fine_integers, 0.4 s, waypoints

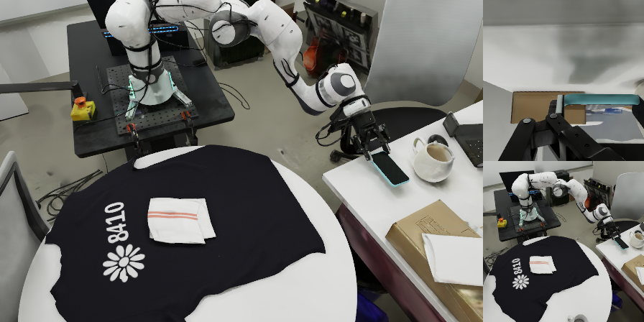R 572 662 14, 84 10 -54, -12 99 -1, 72. Camera 1165 -41 883, -63 22 -74, 34 94 -1
57182,66249,1427,-1325,21389,617,7157

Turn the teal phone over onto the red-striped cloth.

56103,65506,2521,-1341,21475,699,5547
